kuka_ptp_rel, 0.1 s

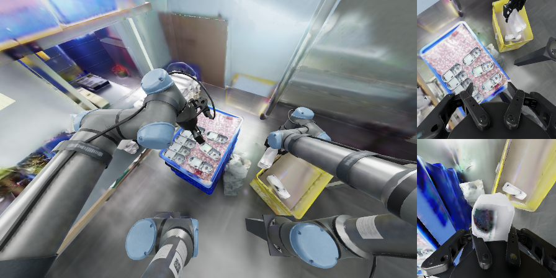R joints -81 -98 -123 -58 98 44, 425 -333 659, -17 12 -98, -59 -80 1, 58. L joints -89 -73 -112 -78 75 63, 398 107 902, 13 -26 -96, -90 -44 0, 84. Camera 86 43 1364, 53 4 -85, 2 -100 -3

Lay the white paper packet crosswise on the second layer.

R: PTP_REL {A1 2.14, A2 1.32, A3 0.99, A4 -0.62, A5 0.64, A6 8.13}
R: GRIP(17.9)
L: PTP_REL {A1 -3.21, A2 -3.19, A3 1.74, A4 1.57, A5 0.14, A6 -1.03}
L: GRIP(84.5)
